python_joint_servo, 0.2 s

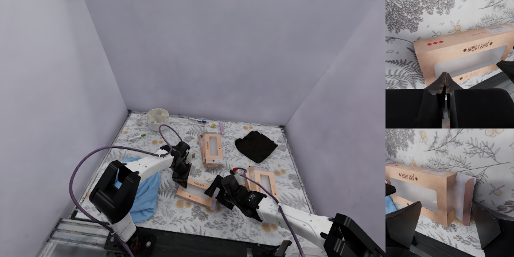R joints 48 84 37 -6 5 66, 216 -37 39, 47 39 -79, -19 -83 -52, 84. L joints -27 101 65 -44 20 -16, 248 105 47, 1 -38 -93, -21 -91 37, 0. Camera -42 64 805, 66 4 -75, 10 -99 3
right.servo_j([0.842, 1.459, 0.654, -0.112, 0.090, 1.157])
right.gripper.move(0.084)
left.servo_j([-0.472, 1.757, 1.136, -0.771, 0.342, -0.281])
left.gripper.move(0.000)

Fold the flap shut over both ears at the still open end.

right.servo_j([0.854, 1.475, 0.720, -0.167, 0.118, 1.165])
left.servo_j([-0.470, 1.764, 1.117, -0.764, 0.301, -0.272])
